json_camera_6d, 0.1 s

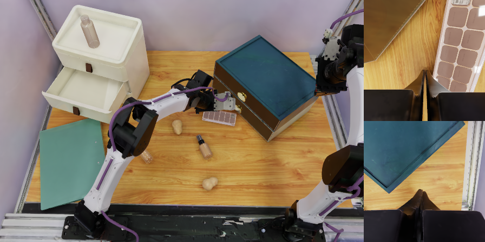R 410 -90 855, 4 4 100, 100 7 -4, 0. L 112 -60 1127, 60 12 79, -6 99 -11, 0. Camera 960, 0 -51 -86
{"right": {"position": [0.410, -0.090, 0.855], "rotation": [0.071, -0.997, 0.033, 0.997, 0.070, -0.040], "gripper": 0.000}, "left": {"position": [0.112, -0.060, 1.127], "rotation": [0.795, -0.020, -0.607, -0.058, 0.992, -0.109], "gripper": 0.000}}

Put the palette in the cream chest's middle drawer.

{"right": {"position": [0.410, -0.090, 0.855], "rotation": [0.071, -0.997, 0.034, 0.997, 0.070, -0.040], "gripper": 0.000}, "left": {"position": [0.102, -0.031, 1.110], "rotation": [0.755, -0.308, -0.580, 0.139, 0.938, -0.317], "gripper": 0.000}}
